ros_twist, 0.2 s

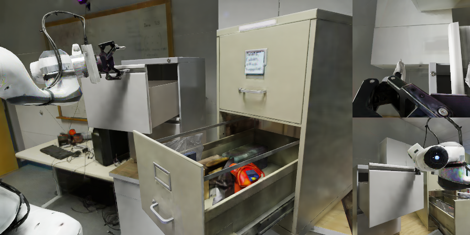R 506 127 678, 88 -46 12, 15 3 -99, 80. Camera -176 -545 642, 81 53 -24, 53 -84 -5

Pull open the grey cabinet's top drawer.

twist: {linear: {x: 0.005, y: 0.008, z: -0.092}, angular: {x: 0.00, y: 0.00, z: 0.00}}
gripper: {position: 0.080}
